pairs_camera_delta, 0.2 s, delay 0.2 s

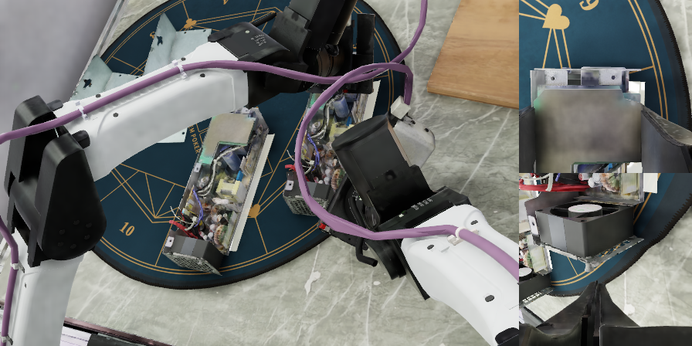R 86 56 708, -21 -9 97, 87 43 23, 0. L 117 -143 815, 40 -30 87, 92 10 -39, 68. Camera 701, -31 -46 -83

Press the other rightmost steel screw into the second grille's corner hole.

R: position x=-1 y=-6 z=+1 rotation rx=+0.3 ry=-0.6 rz=-1.6 | L: grip=-13
